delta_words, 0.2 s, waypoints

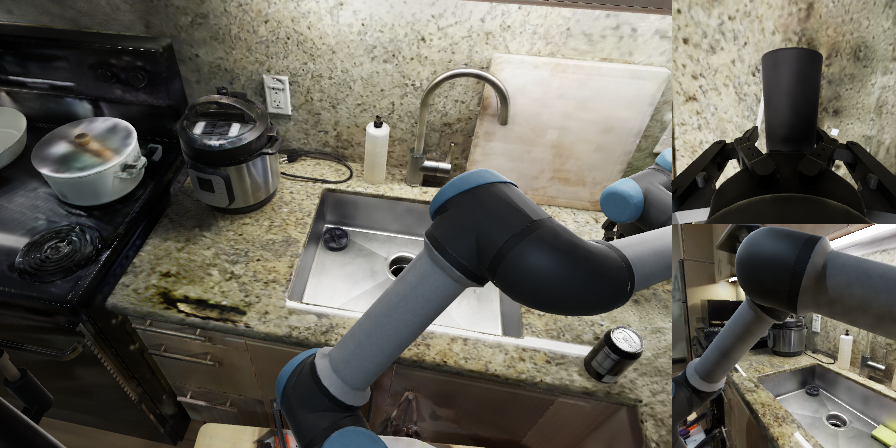R 641 816 662, -1 100 0, 4 0 -100, 85. Camera 849, 0 72 69, 100 1 0

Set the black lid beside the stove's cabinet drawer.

R left 2 up 51 away 1 ccw 1 open 1
